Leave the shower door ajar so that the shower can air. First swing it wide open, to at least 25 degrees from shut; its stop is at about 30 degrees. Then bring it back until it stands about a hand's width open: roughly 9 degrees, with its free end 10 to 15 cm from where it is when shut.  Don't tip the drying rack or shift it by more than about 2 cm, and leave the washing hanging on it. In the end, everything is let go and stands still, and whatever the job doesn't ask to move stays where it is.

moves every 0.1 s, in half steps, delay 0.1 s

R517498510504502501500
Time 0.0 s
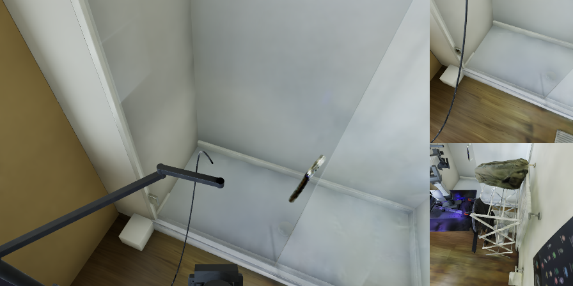C549 R500698296499565576600501500074

R533494519510502500500
R568490543520504499500
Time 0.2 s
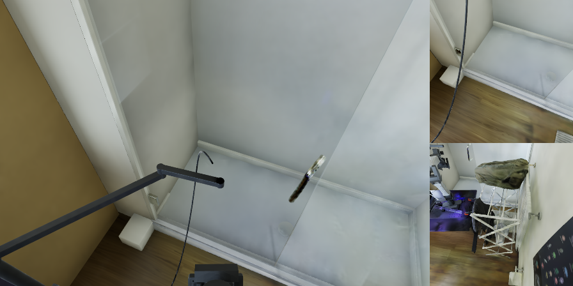C549 R501698297499565576600501500074

R595490559529504499500
R613492577534504498500
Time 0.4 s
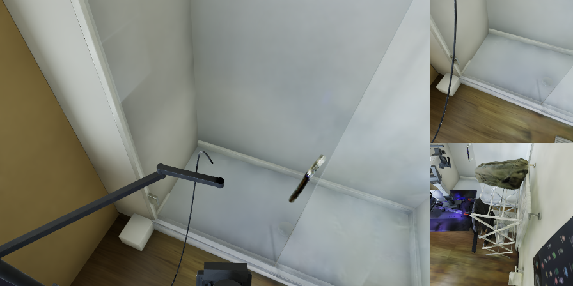C549 R507695300502560580600501496074

R618502587536502497500
R616506597536498497500
